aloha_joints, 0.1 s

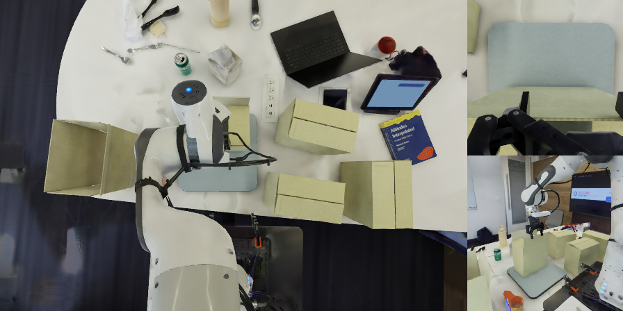R joints 14 13 -5 -118 2 115 6, 496 79 344, -29 -3 -96, -2 100 -3, 88. Camera 451 8 1107, 4 -2 -100, 1 -100 2
[0.242, 0.235, -0.095, -2.064, 0.031, 2.013, 0.102, 1.00]

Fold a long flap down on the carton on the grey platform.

[0.231, 0.346, -0.093, -1.958, 0.050, 2.097, 0.081, 1.00]
